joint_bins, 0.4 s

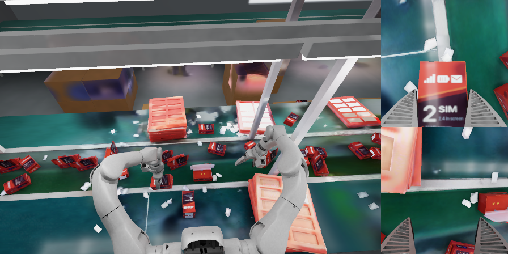R joints 70 -42 -150 -57 -54 67 -19, 557 -363 200, 10 25 -96, 0 97 25, 118. L joints -76 31 150 -102 126 -29 44, 500 226 149, 2 4 -100, 99 -12 1, 91. Camera -107 34 1324, 68 -3 -73, -6 -100 -2

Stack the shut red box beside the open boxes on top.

128 128 128 128 128 128 128 251 129 123 105 119 77 83 113 106
